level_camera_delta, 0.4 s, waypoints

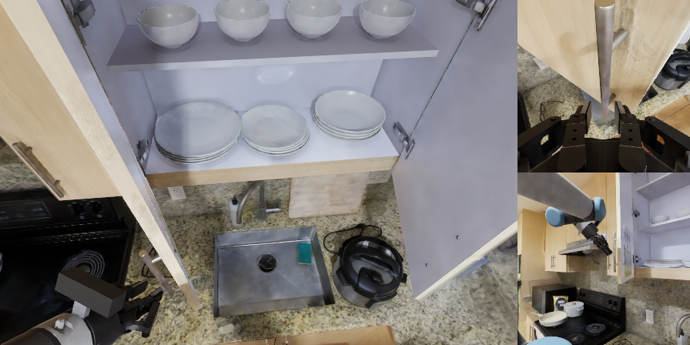R -206 536 174, 26 73 63, 92 0 -38, 28. Camera 1432, 0 75 66, 100 0 0

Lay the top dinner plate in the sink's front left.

R493490482500500500501
